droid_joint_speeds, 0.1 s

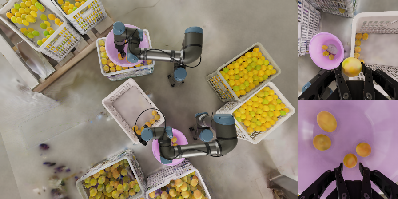R joints -116 -91 -87 -83 98 -215, 440 -627 368, 17 6 -98, -17 98 3, 57. L joints -106 -94 -86 -97 96 -39, 443 71 333, -5 13 -99, 37 -92 -14, 62. Camera 403 -102 1473, -4 -7 -100, -93 37 1

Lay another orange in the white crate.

[0.00, 0.00, 0.00, 0.00, 0.00, 0.00, 0.34, -0.37, -0.48, 0.53, -0.46, 0.11, -0.44, 0.75]
